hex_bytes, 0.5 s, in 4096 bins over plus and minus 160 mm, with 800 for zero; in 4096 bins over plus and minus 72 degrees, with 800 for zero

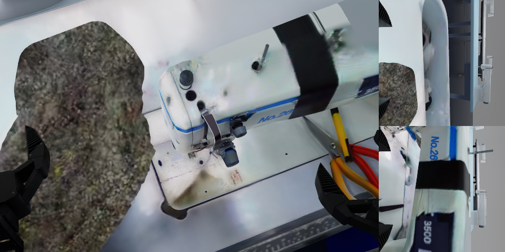R 214 631 207, -48 25 84, 87 1 49, 94. L -286 656 236, -22 29 93, 97 -1 23, 94. Camera 762, 0 94 35, 100 0 0

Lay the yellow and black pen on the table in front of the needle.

6E393F8DE7176D2879462800800800800800800000
